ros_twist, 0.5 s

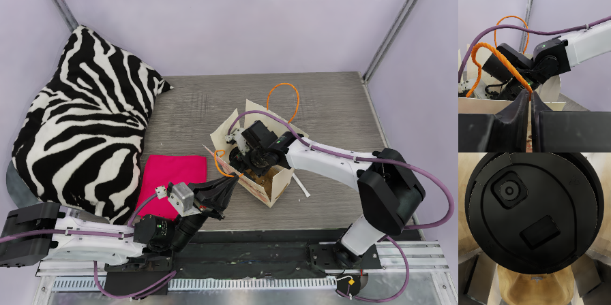R 262 -49 79, 30 34 -89, 77 -64 1, 82. L 135 21 307, 68 -62 40, -73 -65 23, 3. Camera -110 15 856, 50 2 -87, -1 -100 -3

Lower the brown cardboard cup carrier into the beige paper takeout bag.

right_twist: {linear: {x: 0.000, y: -0.001, z: 0.000}, angular: {x: 0.00, y: 0.00, z: 0.00}}
right_gripper: {position: 0.087}
left_twist: {linear: {x: -0.001, y: -0.002, z: -0.003}, angular: {x: 0.00, y: 0.00, z: 0.00}}
left_gripper: {position: 0.000}
